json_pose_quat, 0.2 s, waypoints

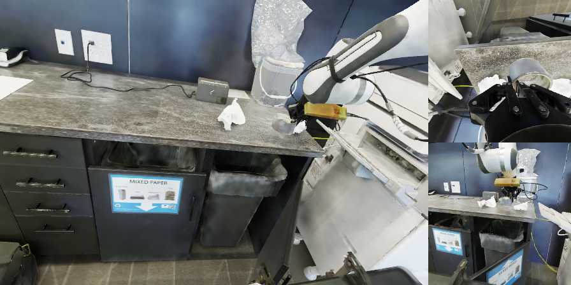R 709 -159 93, 38 -7 -92, 15 99 -1, 10. Camera 17 363 433, 81 -25 -53, -18 -97 19
{"arm": {"position": [0.709, -0.159, 0.093], "rotation": [0.198, 0.071, 0.977, -0.021], "gripper": 0.010}}

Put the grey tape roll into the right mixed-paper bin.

{"arm": {"position": [0.679, -0.154, 0.082], "rotation": [0.200, 0.071, 0.977, -0.019], "gripper": 0.000}}
